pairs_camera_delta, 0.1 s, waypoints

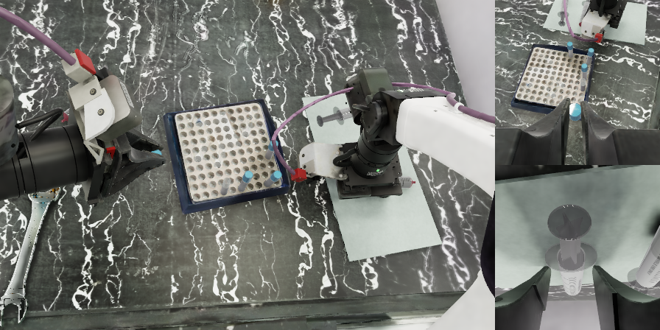R 231 29 781, 4 40 92, -6 -92 40, 45. L -107 -15 511, 82 -22 53, 42 85 -30, 14. Camera 703, 14 -40 -90

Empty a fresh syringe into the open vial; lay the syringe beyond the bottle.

R: position x=+1 y=+1 z=+0 rotation rx=-0.2 ry=+0.4 rz=+0.3 grip=-45 | L: position x=+0 y=+0 z=+0 rotation rx=-0.2 ry=+0.0 rz=+0.4 grip=-14
